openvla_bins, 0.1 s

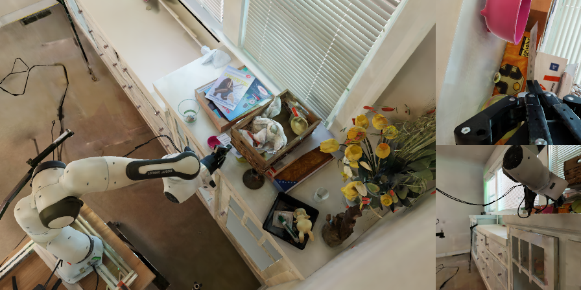R 45 12 1316, 63 -53 57, 1 -73 -68, 2. Camera 1245, 0 -45 -89

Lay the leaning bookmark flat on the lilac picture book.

117 121 121 130 118 131 0
